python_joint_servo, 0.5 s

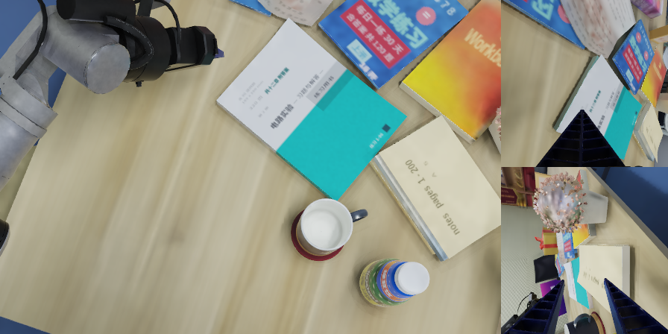R joints 10 -53 -1 -85 -134 40 -102, 393 -364 117, 80 45 -40, -28 -31 -91, 55. L joints -38 34 -17 -77 58 59 55, 536 145 101, 50 -44 -74, 17 -79 59, 0. Camera 179 -21 1010, 21 7 -98, 30 -95 0
right.servo_j([0.167, -0.919, -0.022, -1.478, -2.333, 0.689, -1.775])
right.gripper.move(0.055)
left.servo_j([-0.655, 0.591, -0.290, -1.349, 1.005, 1.026, 0.969])
left.gripper.move(0.000)

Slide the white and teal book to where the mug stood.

right.servo_j([0.030, -1.101, 0.172, -1.591, -2.170, 0.630, -1.634])
left.servo_j([-0.684, 0.557, -0.285, -1.269, 1.006, 1.027, 0.919])
